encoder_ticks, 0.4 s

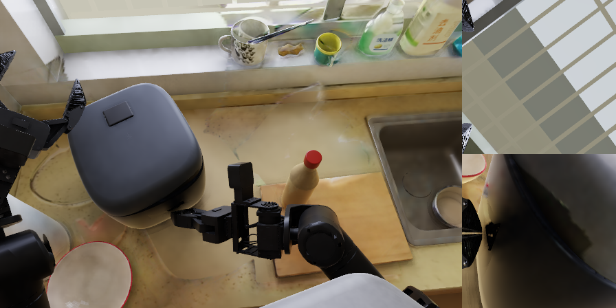R joints -15 -14 33 -109 -75 51 -23, 399 143 89, 37 76 -53, 42 -64 -64, 0. L joints -7 16 16 -129 -18 23 -35, 578 310 405, 97 -22 9, -12 -78 -61, 92. Camera 149 34 821, 48 -4 -88, -8 -100 0
1882,1890,2428,813,1198,2630,1785,0,1972,2225,2232,576,1842,2310,1646,92

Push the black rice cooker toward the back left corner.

1854,1928,2445,855,1205,2570,1766,0,1972,2225,2232,576,1842,2310,1646,92
